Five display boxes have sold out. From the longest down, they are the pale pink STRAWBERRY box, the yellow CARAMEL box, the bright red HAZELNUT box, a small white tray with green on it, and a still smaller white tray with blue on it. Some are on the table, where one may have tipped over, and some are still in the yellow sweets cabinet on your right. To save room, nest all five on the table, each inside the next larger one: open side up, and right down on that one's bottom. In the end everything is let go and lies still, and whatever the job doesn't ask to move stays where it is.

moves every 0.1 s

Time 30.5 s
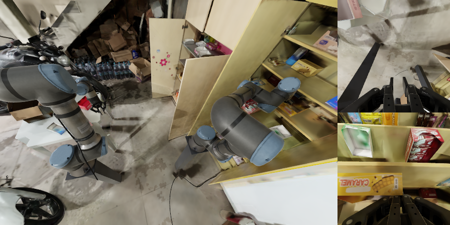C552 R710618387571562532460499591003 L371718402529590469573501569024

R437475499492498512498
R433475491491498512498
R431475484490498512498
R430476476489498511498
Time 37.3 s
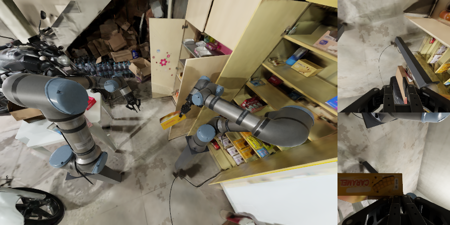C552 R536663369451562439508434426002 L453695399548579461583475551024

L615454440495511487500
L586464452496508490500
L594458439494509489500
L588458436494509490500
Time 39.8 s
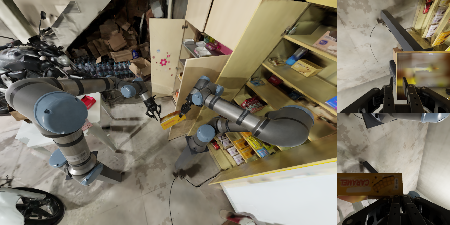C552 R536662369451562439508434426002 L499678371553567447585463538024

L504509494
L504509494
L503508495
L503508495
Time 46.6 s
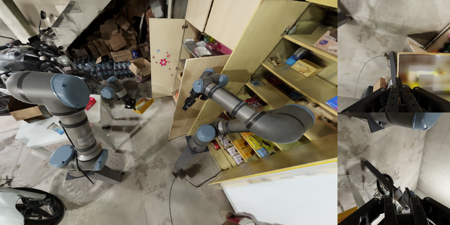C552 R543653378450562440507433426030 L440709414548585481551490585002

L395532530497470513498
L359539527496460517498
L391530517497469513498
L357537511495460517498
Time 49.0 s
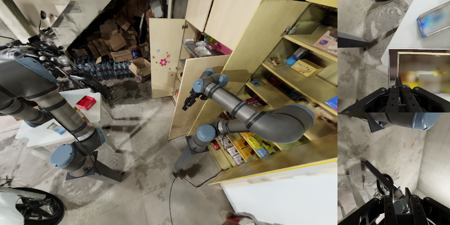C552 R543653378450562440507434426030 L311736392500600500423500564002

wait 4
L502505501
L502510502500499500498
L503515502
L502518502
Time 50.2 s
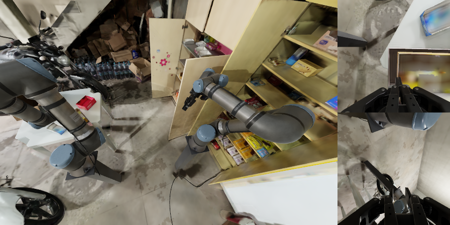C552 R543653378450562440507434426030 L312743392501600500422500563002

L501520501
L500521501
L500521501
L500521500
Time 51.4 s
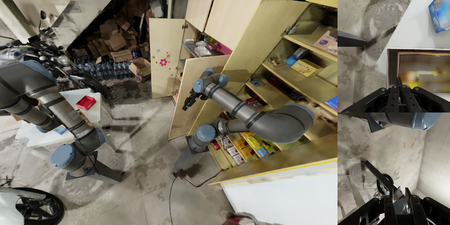C552 R543653378450562440507434426030 L312757392501600500422500563002

L499503501500500500512
L499501501500500501512
L499500501500500501505
hold
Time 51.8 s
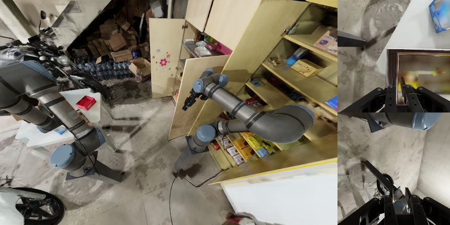C552 R543653378450562440507434426030 L312757392500600500422500563014

L500495501
L500490501
L500486500
L500482500
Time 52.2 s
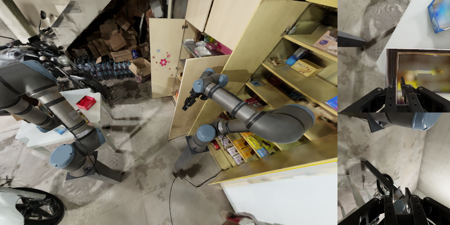C552 R543653378450562440507434426030 L312756392500600500422500563014

L500481500
L500480500
L500479500
L500479500
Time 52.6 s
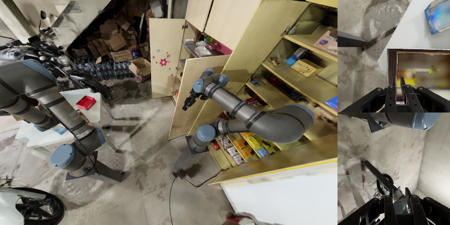C552 R543653378450562440507434426030 L312752392500600500422500563014

L501484500
L501489500
L501493500
L500496500
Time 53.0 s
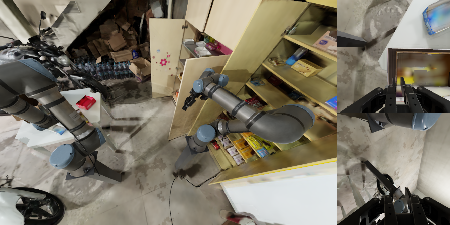C552 R543653378450562440507434426030 L312749393500600500422500563014

L500497499
hold
hold
hold
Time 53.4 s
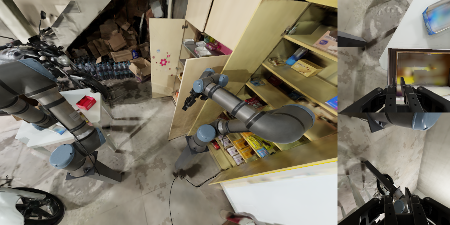C552 R543653378450562440507434426030 L312748392500600500422500563014

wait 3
L498501503500501500500
L492501511500506500500
L484501523500512500500
L474502536500520500500
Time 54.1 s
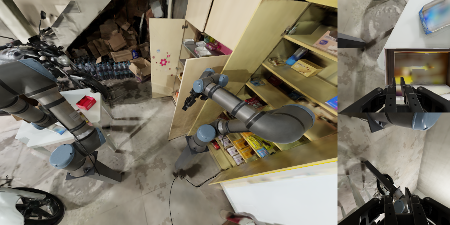C552 R543653378450562440507434426030 L310748394500600500425500566014

L465501550500528500500
L457501563500535500500
L452499574500541500500
L449498582500546500500
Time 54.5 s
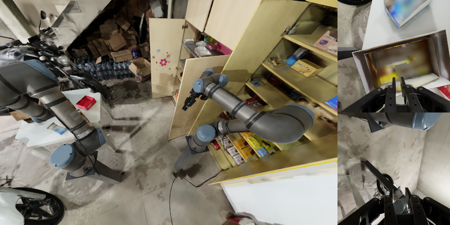C552 R543653378450562440507434426030 L300748408500600500445500584014

L450496587500549500500
L452495588500550500500
L457494587499550500500
L462493583499548500500
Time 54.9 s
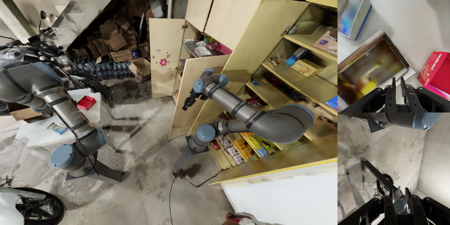C552 R543653378450562440507434426030 L288746429500600500484500599014

L468493576499544500500
L474493567499539500500
L481494555500532500500
L487496540500524500500
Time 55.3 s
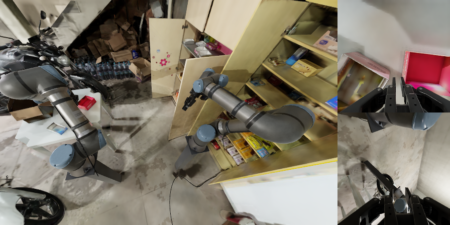C552 R543653378450562440507434426030 L281744446500600500517500599014

L492498526500515500500
L496499515500509499500
L499500508500504499500
L500501504
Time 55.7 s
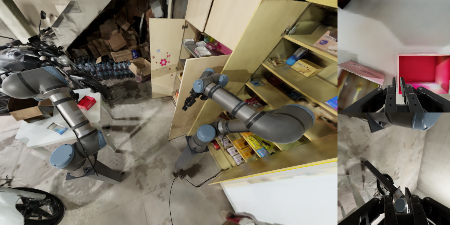C552 R543653378450562440507434426030 L280744450500600500527500596014

L501502502
L501502501
L501502501
hold
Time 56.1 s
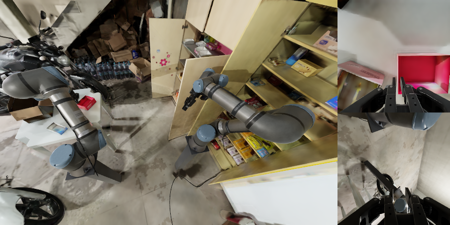C552 R543653378450562440507434426030 L280744451501600500527500596014

hold
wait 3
L501504500500500501506
L502509500500500501506
L503514500500500500506
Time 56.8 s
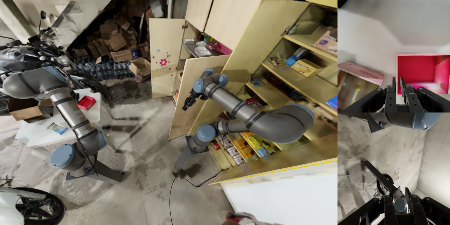C552 R543653378450562440507434426030 L280745451500600500527500596016

L504518499499500500506
L503519499
L503520499
L502521500
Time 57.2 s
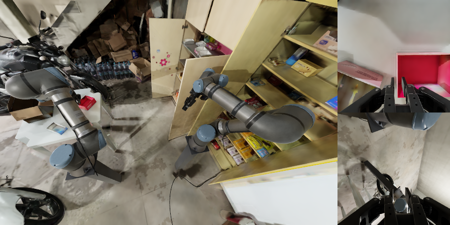C552 R543653378450562440507434426030 L281749451500600500527500596020

L501521500
L500521500
L500520500
L499518500
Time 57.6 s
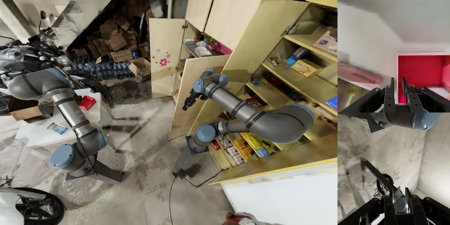C552 R543653378450562440507434426030 L281754451501600500527500596020

L499516500
L499511500500500500480
L499507500500500500480
L499504500500500500480
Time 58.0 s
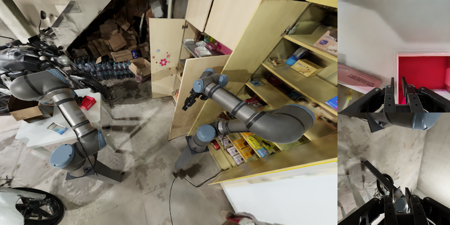C552 R543653378450562440507434426030 L281757451501600499527500596015

hold
L499501500500500501490
hold
hold
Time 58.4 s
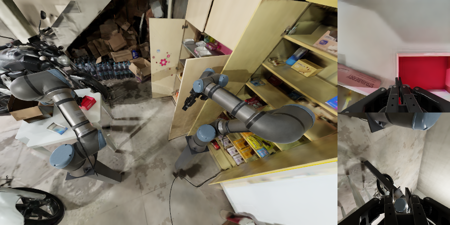C552 R543653378450562440507434426030 L281758451500600500527500596002

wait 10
L501500499
L501495499
L501490499
L501485499
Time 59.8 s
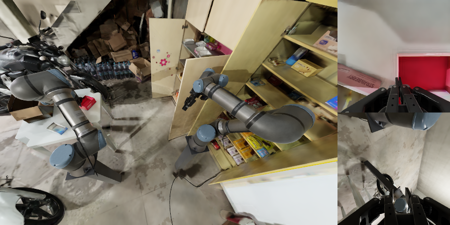C552 R543653378450562440507434426030 L281758451500600499527501596002

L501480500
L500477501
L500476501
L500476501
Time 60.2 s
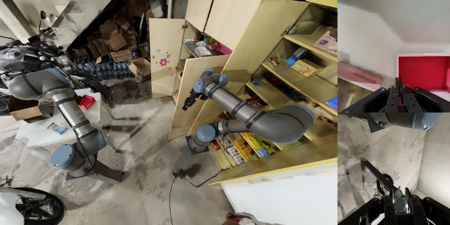C552 R543653378450562440507434426030 L281753451500600499527501596002

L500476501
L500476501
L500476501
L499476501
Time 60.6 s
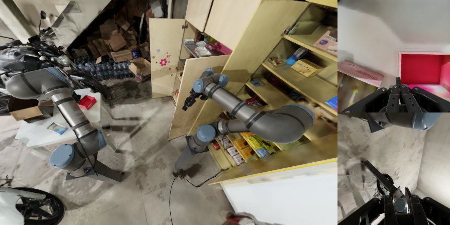C552 R543653378450562440507434426030 L281748451500600499527501596000

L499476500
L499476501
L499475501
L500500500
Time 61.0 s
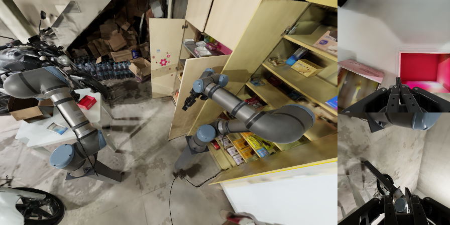C552 R543653378450562440507434426030 L281744451500600499527501596000

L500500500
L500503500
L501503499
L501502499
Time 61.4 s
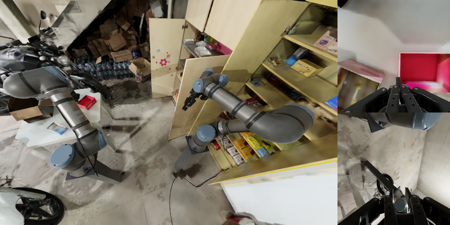C552 R543653378450562440507434426030 L281744451500600499527501596000

hold
hold
hold
L500505502500501499520
L500509503500501499520
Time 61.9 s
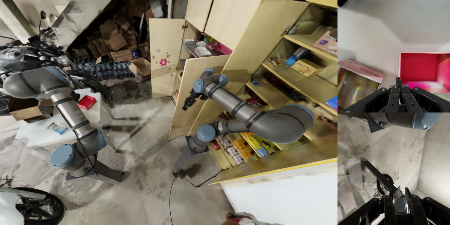C552 R543653378450562440507434426030 L282745451500600499527501596000

L500514505500501499520
L500516506500502499520
L500518506500502500510
L500519505
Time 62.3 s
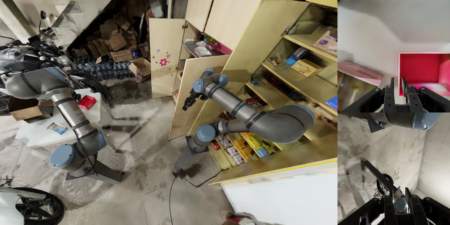C552 R543653378450562440507434426030 L282749452501600499528501596020

L500520504
L500520503
L499520502
L499520502
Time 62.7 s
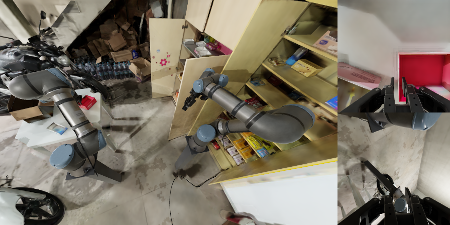C552 R543653378450562440507434426030 L282754452500600499529501596020

L499518502
L499516501
L500511501501500500480
L500507501501500500480
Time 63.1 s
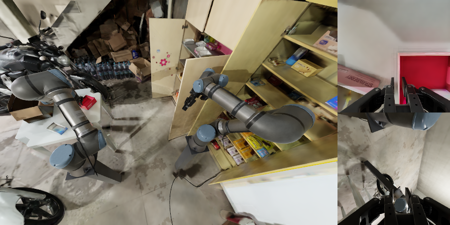C552 R543653378450562440507434426030 L282758452500600499529501596020

L500503501501500500480
L500502501
L500501500500500500490
hold
